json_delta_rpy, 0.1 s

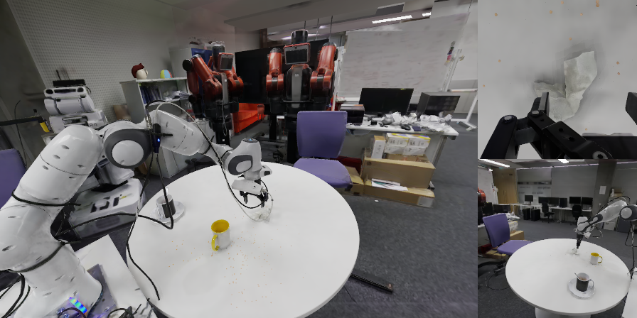R 704 -186 100, 2 1 -100, -27 96 0, 82. Camera 127 -690 696, 64 65 -41, 68 -73 -8

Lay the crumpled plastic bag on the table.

{"arm": {"position": {"x": -0.5, "y": -0.1, "z": -0.2}}}
